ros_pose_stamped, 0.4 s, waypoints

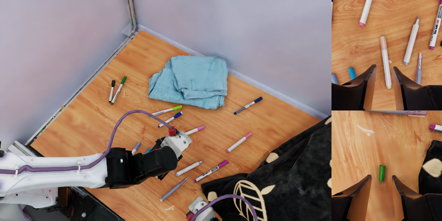R 172 -91 45, 16 68 -72, 97 -25 -2, 33. L 278 84 81, 65 -20 -73, -29 -96 -1, 30. Camera 148 2 772, 36 24 -90, 54 -84 -1
right_pose: {position: {x: 0.1717, y: -0.0910, z: 0.0445}, orientation: {x: -0.736, y: -0.564, z: -0.291, w: 0.235}}
right_gripper: {position: 0.0327}
left_pose: {position: {x: 0.2782, y: 0.0837, z: 0.0806}, orientation: {x: 0.920, y: -0.139, z: 0.364, w: 0.052}}
left_gripper: {position: 0.0297}

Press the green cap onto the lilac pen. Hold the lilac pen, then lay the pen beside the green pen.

right_pose: {position: {x: 0.1717, y: -0.0909, z: 0.0446}, orientation: {x: -0.736, y: -0.564, z: -0.291, w: 0.236}}
right_gripper: {position: 0.0317}
left_pose: {position: {x: 0.3162, y: 0.0206, z: 0.0525}, orientation: {x: 0.895, y: -0.242, z: 0.362, w: 0.094}}
left_gripper: {position: 0.0302}
